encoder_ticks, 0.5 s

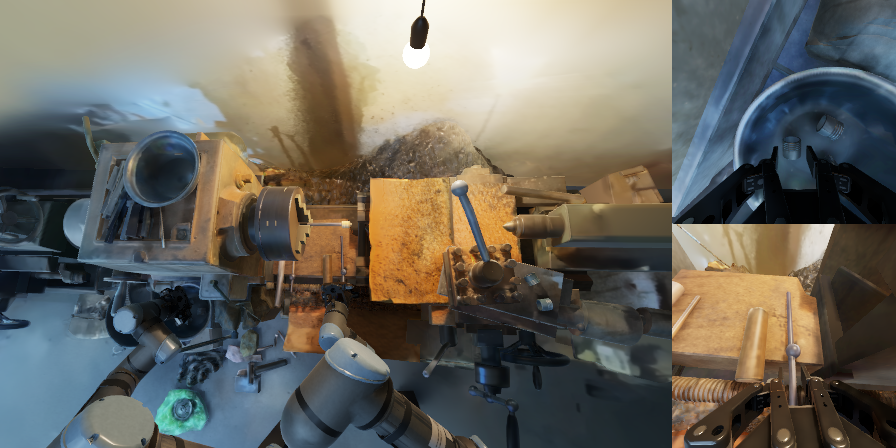R joints -45 -152 -118 24 63 39, 580 -35 -201, 58 -7 -81, -2 -100 7, 28. L joints -48 -131 -111 -21 88 107, 543 543 -107, 13 6 -99, -90 -41 -14, 42. Camera 506 -167 1050, 24 11 -97, -7 -99 -13
1534,323,701,2318,2768,2487,28,1500,561,788,1811,3048,3262,42

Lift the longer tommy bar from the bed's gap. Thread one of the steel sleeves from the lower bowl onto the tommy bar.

1522,300,728,2320,2772,2475,0,1499,535,794,1831,3048,3262,3
